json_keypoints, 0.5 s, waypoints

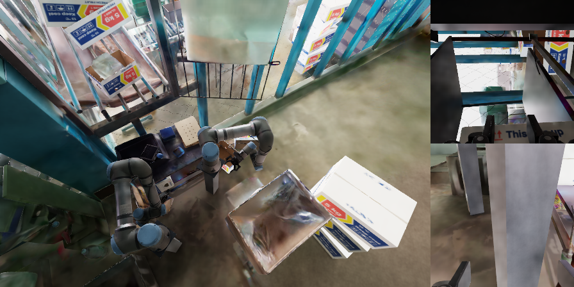R -76 -440 366, 33 86 -40, 93 -36 -1, 87. L 212 9 414, -7 -99 -8, 0 8 -100, 36. Camera -371 214 2070, 27 -41 -87, -84 -54 0
{"right": {"points": [-114.8, -542.9, 413.6, -125.6, -420.6, 366.5, -25.5, -459.5, 365.3]}, "left": {"points": [220.1, 128.6, 423.9, 212.2, 11.6, 385.8, 212.0, 6.9, 441.7]}}

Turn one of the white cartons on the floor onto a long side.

{"right": {"points": [-35.0, -561.6, 363.6, -91.7, -476.2, 281.3, 13.9, -460.7, 294.9]}, "left": {"points": [220.2, 128.6, 423.9, 212.2, 11.6, 385.7, 212.0, 6.9, 441.8]}}
